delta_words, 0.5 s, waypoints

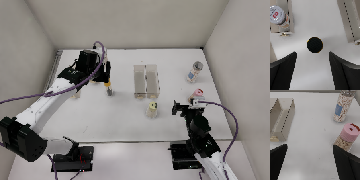R 266 706 364, -2 7 100, 100 1 2, 97. L -167 623 475, 19 65 73, 97 -1 -24, 71. Camera 849, 1 85 52, 100 -1 0

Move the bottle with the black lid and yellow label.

L right 13 down 85 away 30 tipaway 0 close 1
